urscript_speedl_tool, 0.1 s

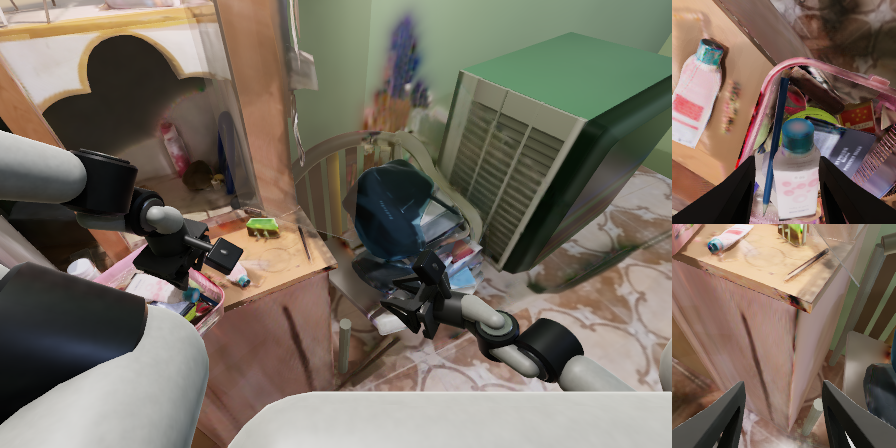R 101 532 334, -77 40 49, 54 0 84, 49. L -256 470 331, -5 100 2, -27 1 -96, 40. Base. Camera 578, -1 72 69, 100 1 0

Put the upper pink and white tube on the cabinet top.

speedl(in_tool([0.000, 0.000, 0.000, 0.00, 0.00, 0.00]), a=5) # right
rq_move(116) # right
speedl(in_tool([0.003, 0.008, 0.027, 0.02, 0.02, -0.04]), a=5) # left
rq_move(141) # left
set_base([0.000, 0.000, 0.00])
